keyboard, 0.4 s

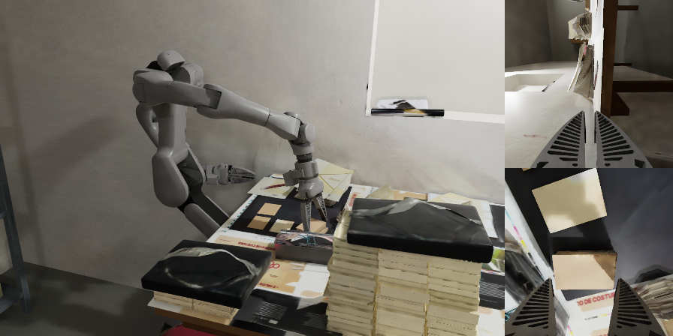R 230 764 1500, 19 97 -14, 61 0 79, 111. L -3 782 2029, 99 1 -15, -1 100 0, 17. Camera 806, 0 34 94, 100 0 0

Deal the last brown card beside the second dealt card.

R> r1 x5
